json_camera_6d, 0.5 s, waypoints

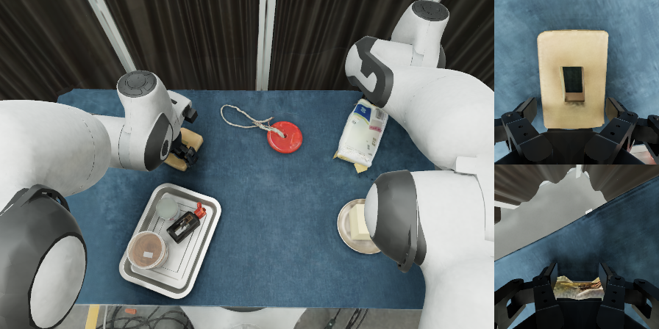R 363 -178 958, 3 36 93, 89 41 -19, 50. L -191 -23 909, 1 37 93, 88 43 -19, 82. Camera 859, -1 -37 -93
{"right": {"position": [0.363, -0.178, 0.958], "rotation": [0.455, -0.835, 0.310, 0.890, 0.413, -0.194], "gripper": 0.050}, "left": {"position": [-0.191, -0.023, 0.909], "rotation": [0.472, -0.821, 0.322, 0.881, 0.434, -0.188], "gripper": 0.082}}

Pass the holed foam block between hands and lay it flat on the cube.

{"right": {"position": [0.347, -0.109, 0.927], "rotation": [0.670, -0.693, 0.268, 0.742, 0.618, -0.258], "gripper": 0.051}, "left": {"position": [-0.190, -0.022, 0.908], "rotation": [0.473, -0.821, 0.321, 0.881, 0.435, -0.187], "gripper": 0.019}}
